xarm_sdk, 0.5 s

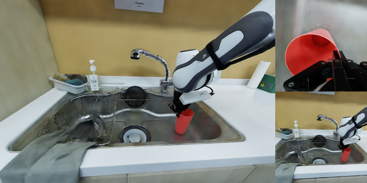R 662 57 -55, 1 -13 -99, -14 98 -13, 4. Camera 220 361 313, 89 -12 -44, -11 -99 5
arm.set_servo_cartesian([662.4, 57.0, -54.9, -172.7, -0.3, -171.8])
arm.set_gripper_position(39)

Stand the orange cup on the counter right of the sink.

arm.set_servo_cartesian([661.2, 55.2, 41.1, -173.6, -0.3, -171.8])
arm.set_gripper_position(0)
